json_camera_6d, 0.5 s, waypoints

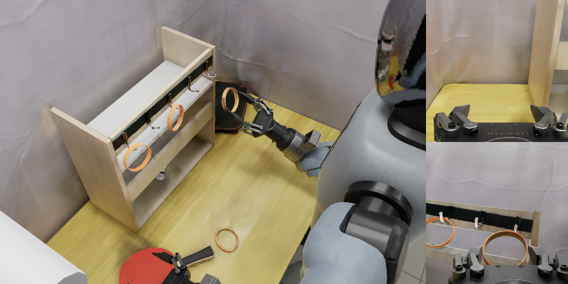R 54 -109 1048, -82 -55 -19, 44 -79 42, 63. L -162 289 880, -79 -16 60, 54 -63 55, 85. Camera 1006, 0 -66 -75
{"right": {"position": [0.054, -0.109, 1.048], "rotation": [0.382, -0.262, -0.886, 0.436, -0.795, 0.422], "gripper": 0.063}, "left": {"position": [-0.162, 0.289, 0.880], "rotation": [-0.294, -0.759, -0.582, 0.545, -0.633, 0.550], "gripper": 0.085}}

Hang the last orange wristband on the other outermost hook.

{"right": {"position": [0.038, -0.151, 1.019], "rotation": [0.505, -0.130, -0.853, 0.511, -0.752, 0.417], "gripper": 0.050}, "left": {"position": [-0.162, 0.289, 0.881], "rotation": [-0.292, -0.759, -0.582, 0.545, -0.632, 0.550], "gripper": 0.086}}
